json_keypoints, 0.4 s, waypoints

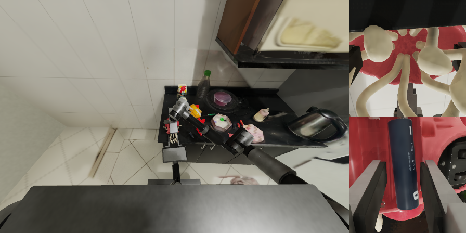R 559 14 77, 49 5 -87, 87 8 49, 18. L 471 8 24, 99 9 7, -9 100 0, 52. Base. Head 0 52. Camera 146 1 665, 63 -1 -78, 0 -100 0
{"right": {"points": [500.6, 8.3, 181.3, 542.2, 12.2, 67.2, 575.6, 15.2, 85.9]}, "left": {"points": [352.0, -2.3, 16.0, 468.2, 44.0, 24.2, 474.4, -27.6, 24.3]}, "base": [0.0, 0.0, 0.000], "head": [0.000, 0.900]}

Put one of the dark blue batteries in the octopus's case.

{"right": {"points": [541.8, 12.8, 207.3, 552.7, 14.7, 87.4, 572.4, 16.3, 90.9]}, "left": {"points": [352.0, -2.3, 16.0, 469.9, 23.8, 24.3, 472.6, -7.3, 24.3]}}
